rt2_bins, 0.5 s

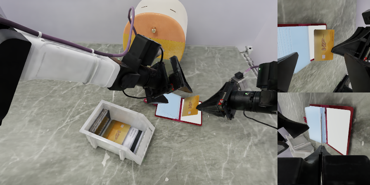R 328 -230 57, 53 64 -55, -18 -55 -81, 0. L 357 -149 79, 36 -75 -56, -16 -64 75, 91. Camera -14 -20 501, 66 -1 -75, 1 -100 3

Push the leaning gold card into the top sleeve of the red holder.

0 132 133 131 129 130 132 255 128 129 122 130 129 128 1
